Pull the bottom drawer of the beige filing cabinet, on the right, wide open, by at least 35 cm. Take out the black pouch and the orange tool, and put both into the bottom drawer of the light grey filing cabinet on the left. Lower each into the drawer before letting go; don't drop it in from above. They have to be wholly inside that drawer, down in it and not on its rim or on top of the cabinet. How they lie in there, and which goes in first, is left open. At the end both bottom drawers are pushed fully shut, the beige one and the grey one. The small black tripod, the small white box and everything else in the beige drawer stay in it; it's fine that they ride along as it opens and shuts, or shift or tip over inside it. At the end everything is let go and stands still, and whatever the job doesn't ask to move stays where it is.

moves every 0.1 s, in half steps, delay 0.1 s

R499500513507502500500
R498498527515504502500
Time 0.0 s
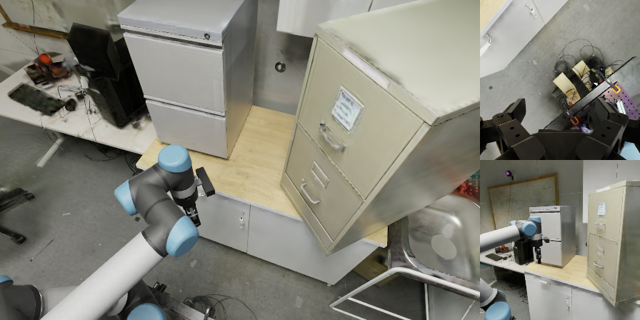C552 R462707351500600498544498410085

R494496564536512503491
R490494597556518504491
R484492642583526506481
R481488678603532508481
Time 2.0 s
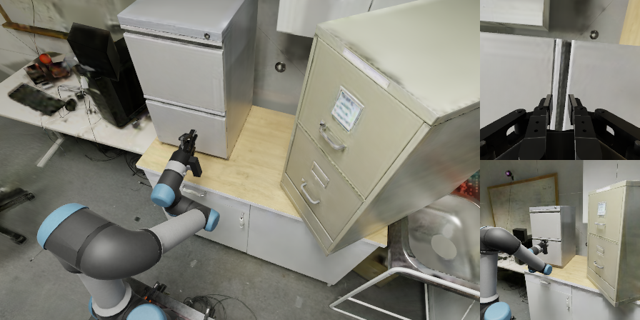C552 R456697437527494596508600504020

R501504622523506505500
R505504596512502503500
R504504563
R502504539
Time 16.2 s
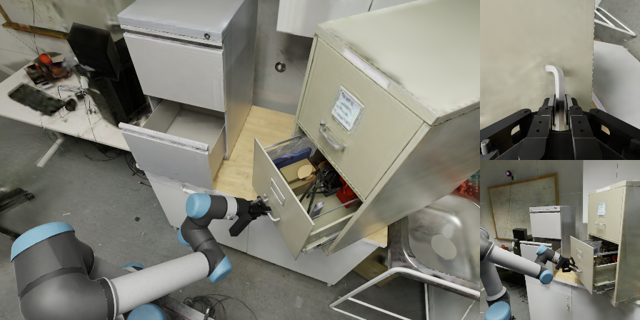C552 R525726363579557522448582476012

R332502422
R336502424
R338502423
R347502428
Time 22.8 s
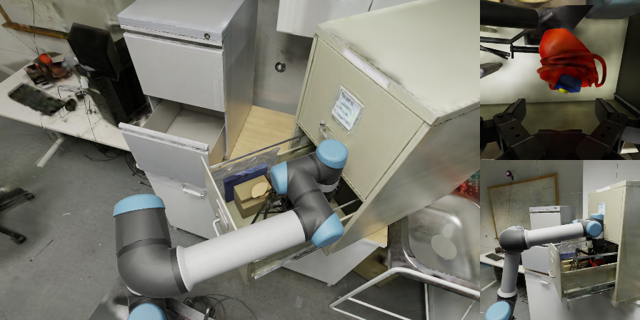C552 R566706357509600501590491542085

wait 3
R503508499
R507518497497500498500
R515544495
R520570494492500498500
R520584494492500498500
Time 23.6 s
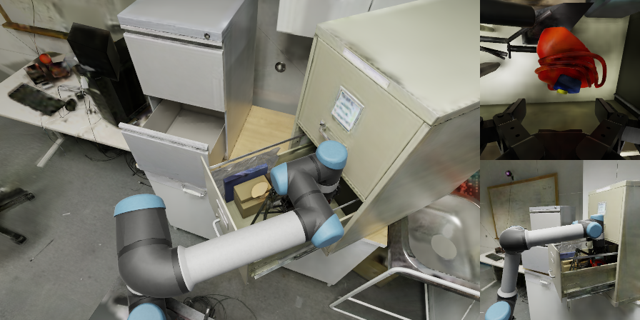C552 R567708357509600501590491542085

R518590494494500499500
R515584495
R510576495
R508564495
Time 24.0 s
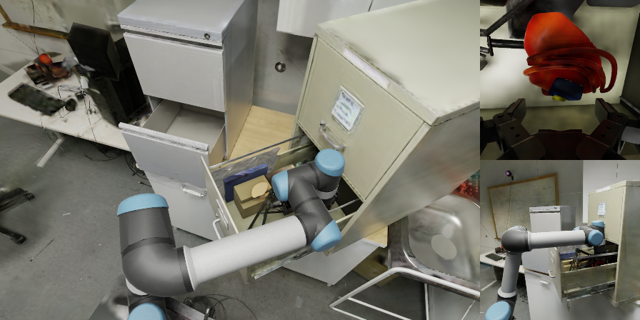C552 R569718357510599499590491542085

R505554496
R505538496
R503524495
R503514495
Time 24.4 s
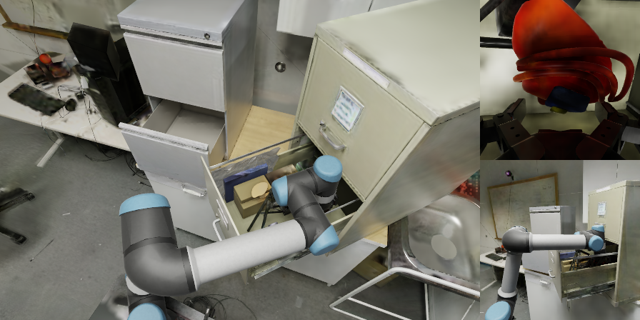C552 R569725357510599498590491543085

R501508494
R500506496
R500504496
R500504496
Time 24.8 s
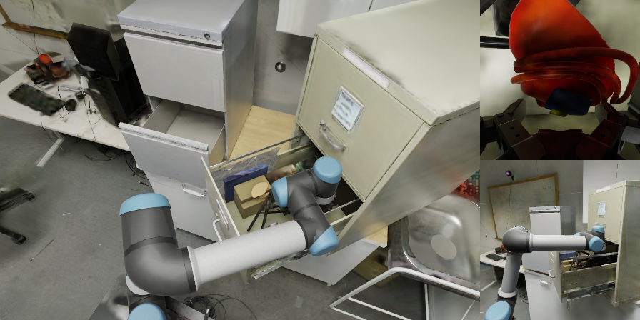C552 R570726357510599498590491543085

R502502497
hold
hold
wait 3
R499498502500500500460
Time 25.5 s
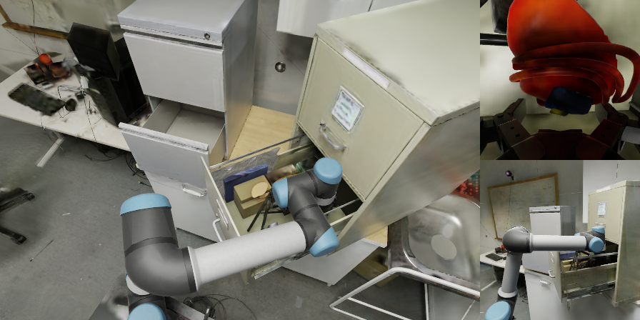C552 R570726356510599498590492542085

R499498502500500500460
R499498502500500500460
hold
R500498500501500498460
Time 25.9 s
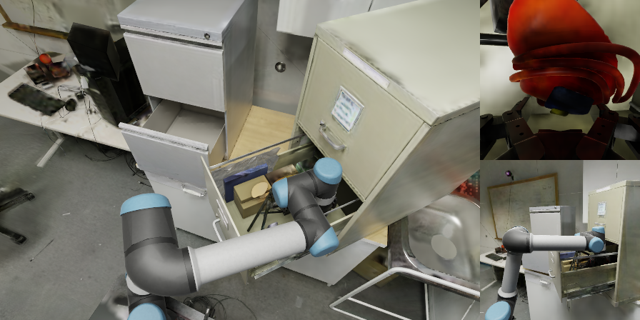C552 R570726356510599498590492542066

R500498500501500498460
R500498500501500498460
R500498500500500500460
R500486500498500499460
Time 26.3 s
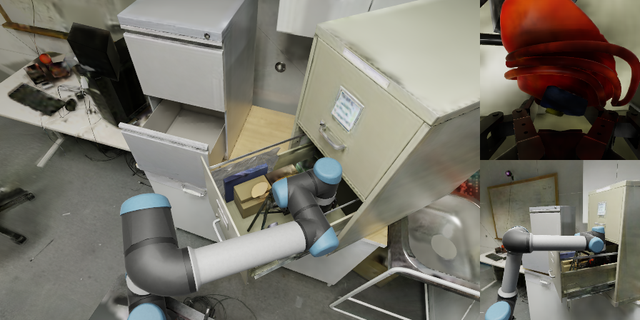C552 R570726356510599498590491542056

R500472500
R500448496495500497490
R502426492492500493490
R500394484493500489490
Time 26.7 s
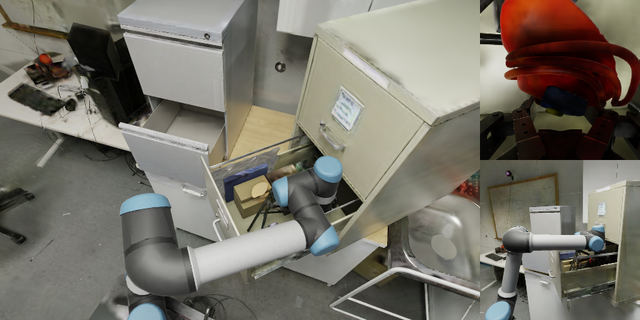C552 R570724356510599497590492542056

R500370477490500485490
R488348474494504482490
R477336472498510480490
R453320474505520480490
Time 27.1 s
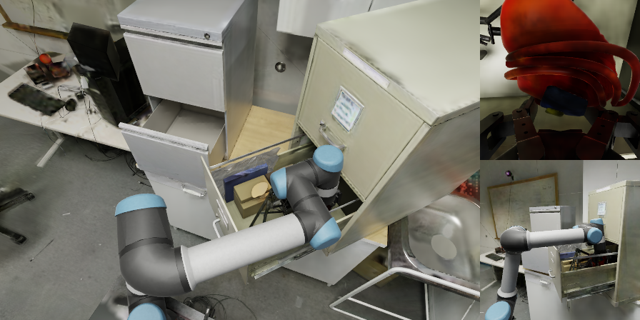C552 R570711354515599494590489542056

R432306477511528478490
R408302489518540478490
R390300501521548477490
R370310522527560479490
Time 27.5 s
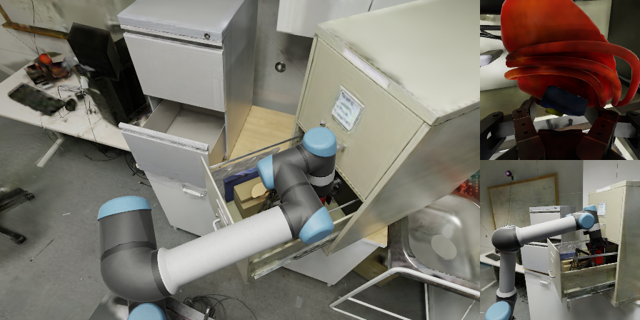C552 R563690351523597495593480532056

R356322541530568481490
R345338563534578483490
R337350577535584484490
R331366590537590490490
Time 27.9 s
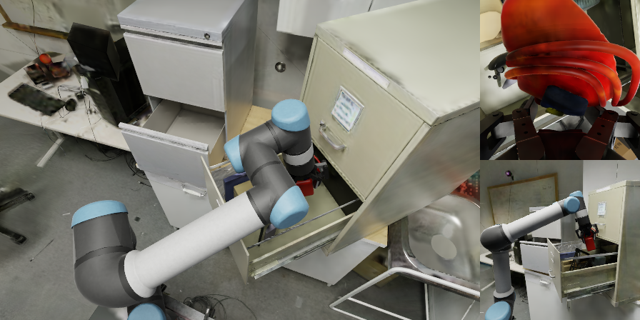C552 R547669355529596499596471503056

R326380598537592492490
R320400608538592499490
R317418616538590507490
R315442624538586514490
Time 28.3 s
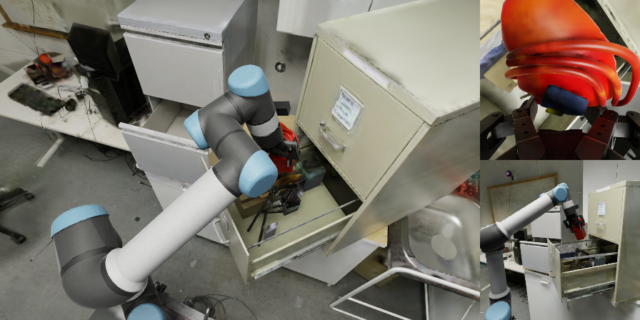C552 R526655367532595501588471463056

R315464631538582518490
R317482637538578523490
R316494641538576526490
R317500644537574527490
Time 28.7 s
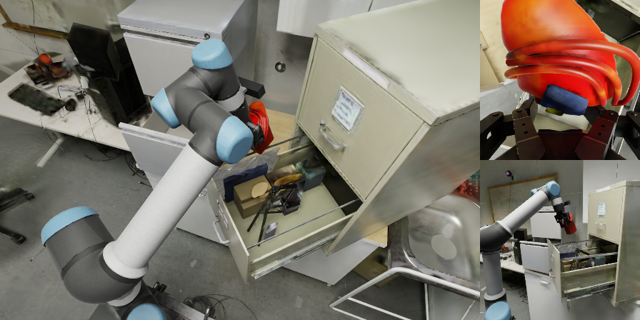C552 R505650383527596506571485431056

R317504644537572527490
R317506644536572529490
R317508644536570529490
R318508647539570528490
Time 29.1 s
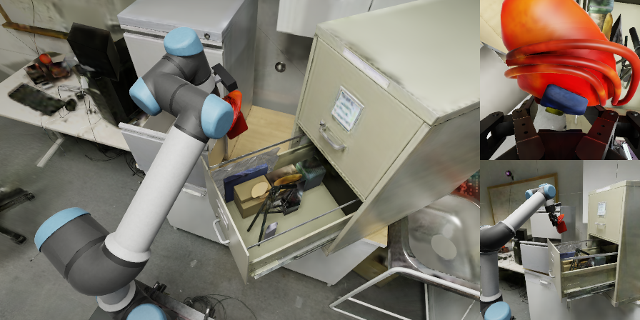C552 R483651400519597515547504412056

R318508647539570528490
R320510646537570527490
R322512647535568528490
R333524640527564525490
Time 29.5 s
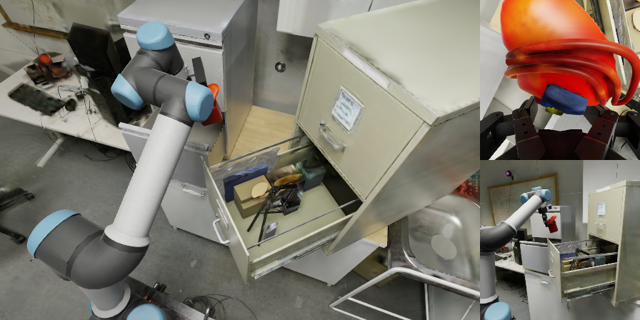C552 R461652418514596525518523404056

R347532634520558521490
R362548627507552519490
R375562621498546515490
R393572611492540514490
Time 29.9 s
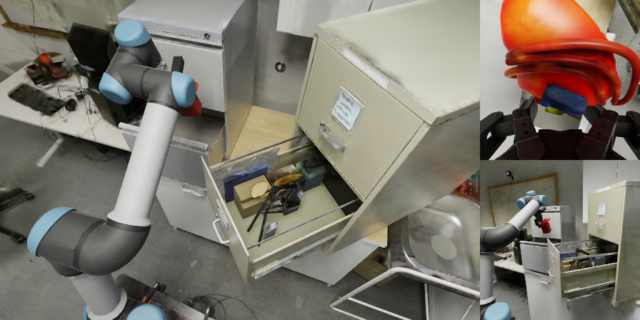C552 R443656434511595530491531405056

R407576600487534511490
R429564579486526508490
R445552560488520504490
R466534538492512502490
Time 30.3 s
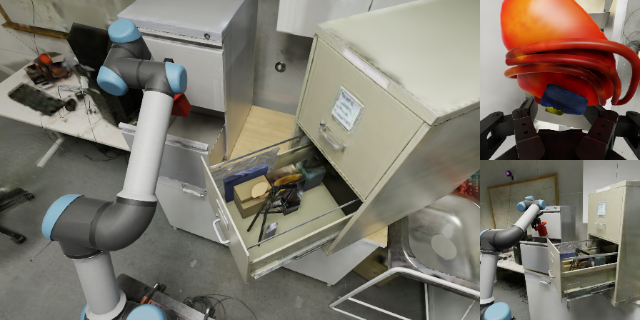C552 R431665447510597524475526407056

R479520523495508501490
R490510513
R494502506
hold
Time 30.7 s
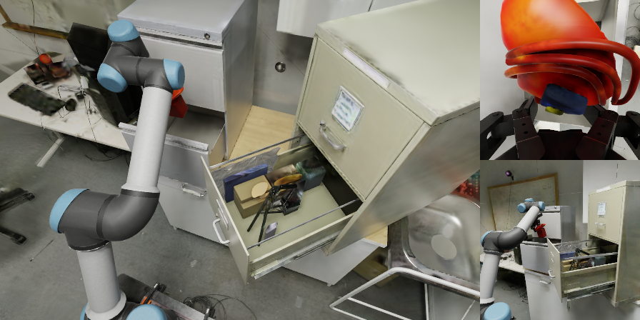C552 R428668450510597520471523407056

hold
hold
hold
hold
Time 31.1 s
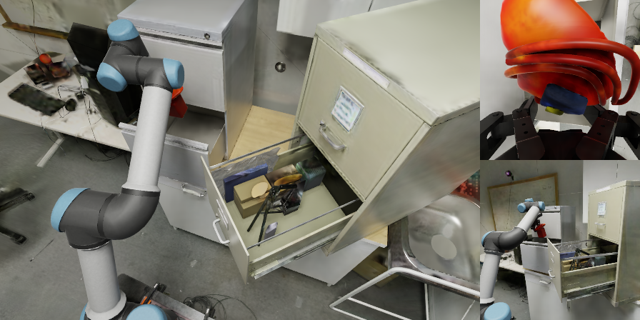C552 R428668450510597520471522407056

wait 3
R502514501
R502526501497500501490
R502562504493500503490
R504594505491500504490
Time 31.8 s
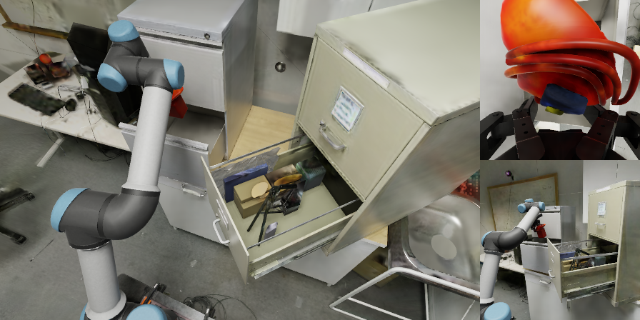C552 R428670451511597520471522407056

R504628505487500506490
R505654508484500507490
R505670508482500506490
R505680508481500507490
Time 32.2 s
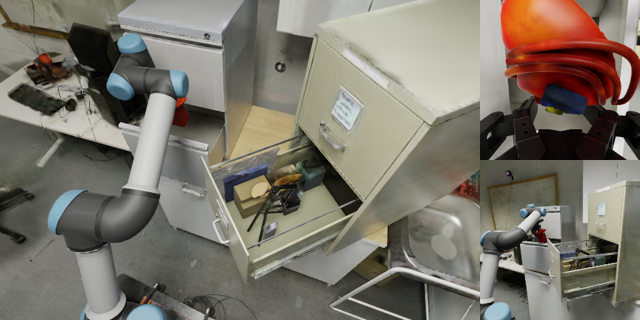C552 R428684452509599515471516406056

R506684506480500506490
R506686506480502506490
R506682506480502506490
R506678509481502507490
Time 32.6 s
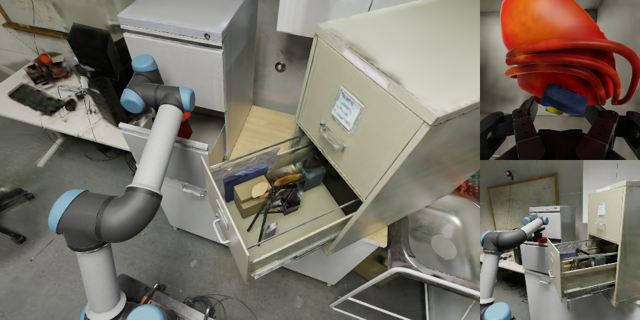C552 R428705453506600507470508405056

R506668509481502507490
R506660506482502506490
R506646506484502507490
R504634505485500505490
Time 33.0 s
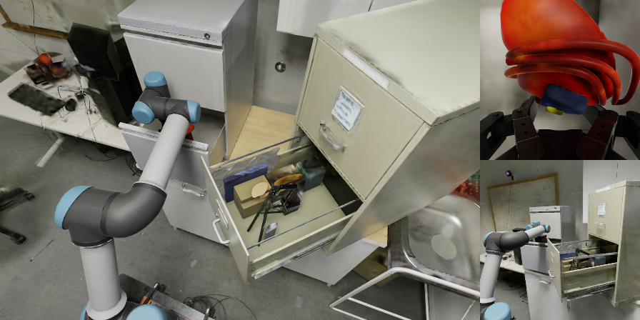C552 R429725454504600499470500405056

R505614503488500504490
R505598503489500503490
R503578502491500504490
R503564502493502503490
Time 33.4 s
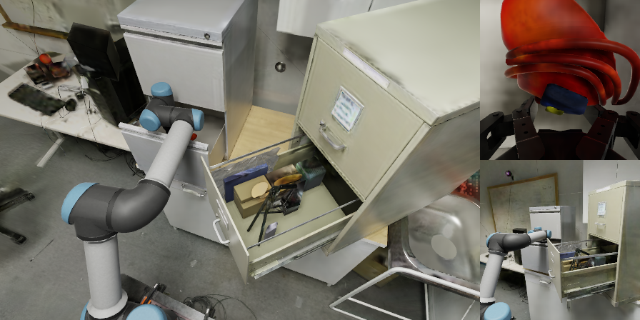C552 R429739455502600494470495405056

R504546500
R503532499
R504520498497500501514
R504512498497500501513
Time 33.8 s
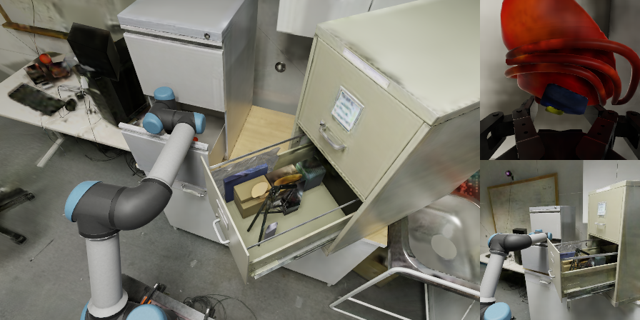C552 R429745455501600492470493405056

R504508498499500502513
R504506498499500502513
R501504498499500502509
hold
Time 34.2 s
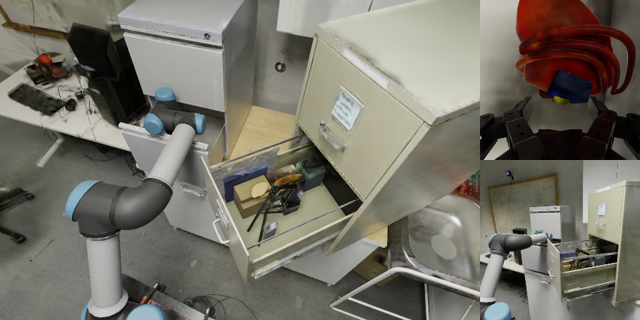C552 R429746455501600492470492405069

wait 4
R497486501501500498500
R496472500
R491442499507500497500
R487412499509500496500
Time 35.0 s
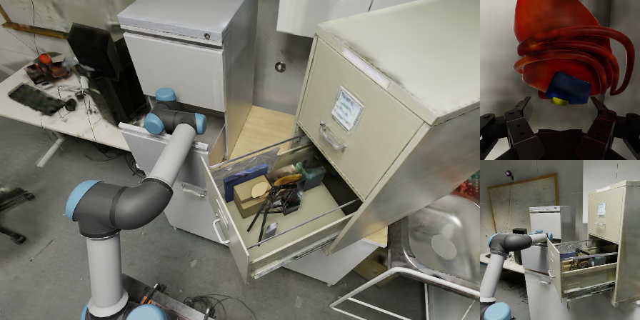C552 R429745455501600491470492405068

R485380498515500495500
R485358498518500494500
R490328494520500494490
R492302490523500493490
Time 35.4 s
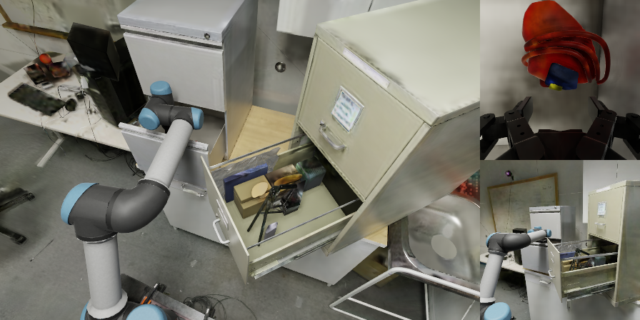C552 R428734455502600495469496405068

R496282488524498491490
R498268485526498492490
R504274481524498491506
R509286477521496492507
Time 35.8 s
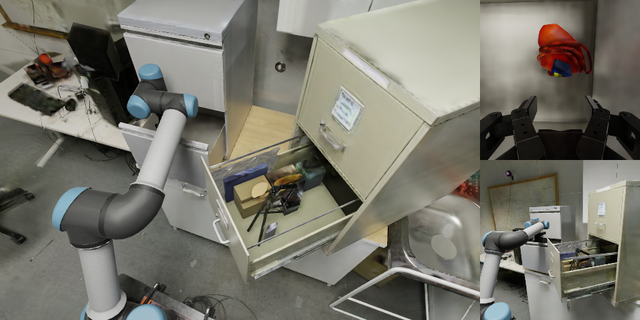C552 R428711454505600504470505405058

R527314467517492491507
R545338457512486488506
R580366437506474487500
R609386416499466483500
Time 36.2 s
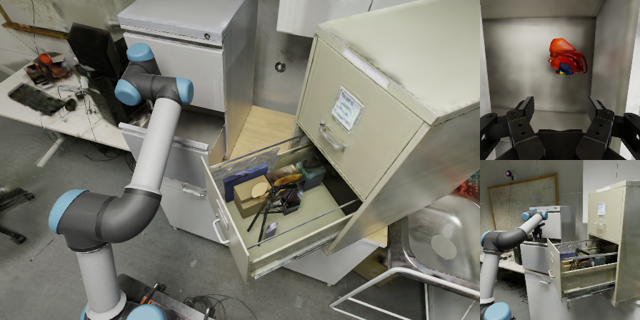C552 R430689451508599511473512404065

R637398398495456481507
R656404384491450476507
R666408376489446475507
R674412371488444474507
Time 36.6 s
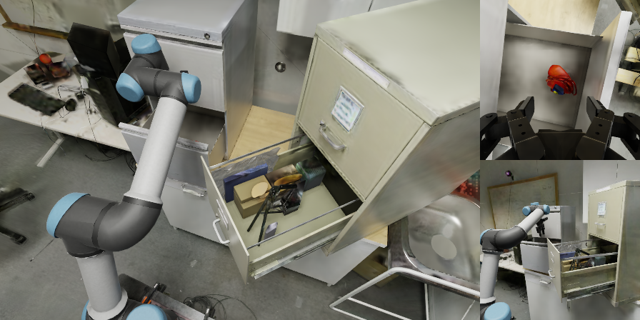C552 R446677440513599511490512401068

R676414368488442474500
R676416363488440474500
R675424361488436474506
R676430356489434475506
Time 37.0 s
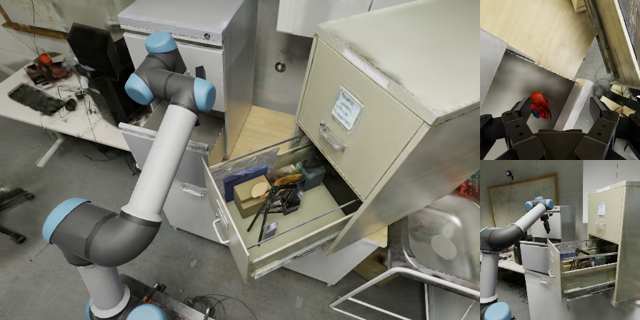C552 R467667425521597510516507401072

R673442350491426476506
R670454346493420477506
R666470341496410479500
R662484336498402480500
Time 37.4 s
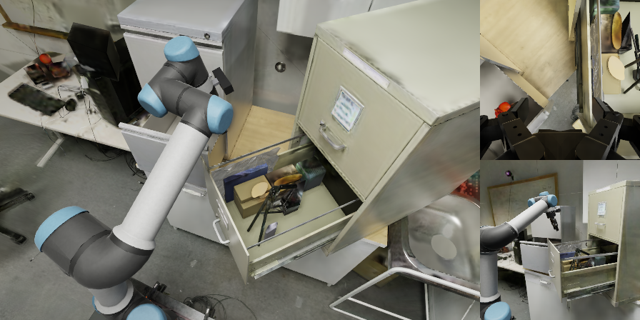C552 R488661408526596513545500411078

R657498333500394481507
R652508330501390482507
R650516329502386485507
R650520326502384485507
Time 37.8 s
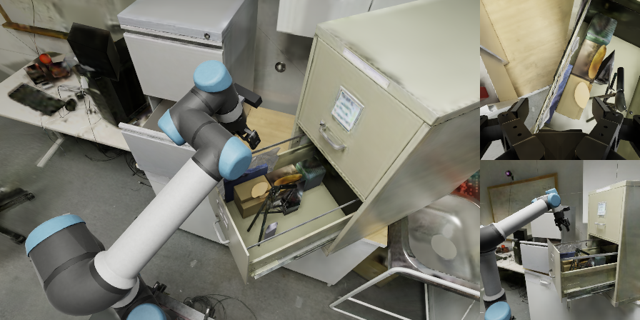C552 R507660389525594523577495437081

R651524327502382485500
R654526327502380485500
R648538344503386488500
R642552362505392491500
